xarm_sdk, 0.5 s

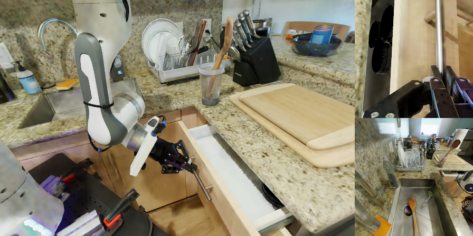R 374 -226 69, 29 -82 -49, -48 32 -82, 13. Camera 44 -436 522, 66 51 -55, 57 -82 -7
arm.set_servo_cartesian([374.3, -226.2, 68.6, -121.0, -17.5, -150.5])
arm.set_gripper_position(123)

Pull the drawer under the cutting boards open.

arm.set_servo_cartesian([290.2, -162.5, 71.7, -137.3, -24.5, -146.8])
arm.set_gripper_position(0)
